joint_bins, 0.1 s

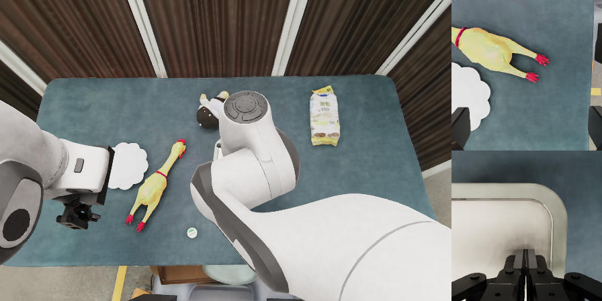R joints 7 -2 18 -140 0 139 74, 432 -50 178, 0 -1 -100, -100 7 0, 1. L joints 0 -41 0 -153 0 112 45, 329 247 323, 0 0 -100, -100 0 0, 85. Camera 215 -24 845, 39 2 -92, 3 -100 -1

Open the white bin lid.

128 123 128 130 130 121 126 0 128 128 128 128 128 128 128 255
